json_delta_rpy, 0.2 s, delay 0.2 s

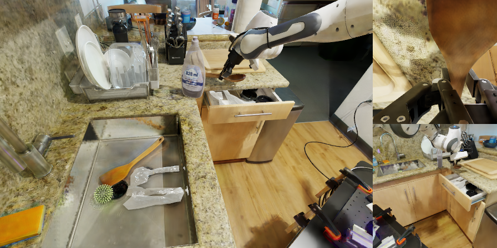R 851 -56 214, 41 14 -90, -64 75 -17, 28. Camera 262 617 680, 58 -44 -68, -59 -81 2

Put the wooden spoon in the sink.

{"arm": {"grip": 0.00}}
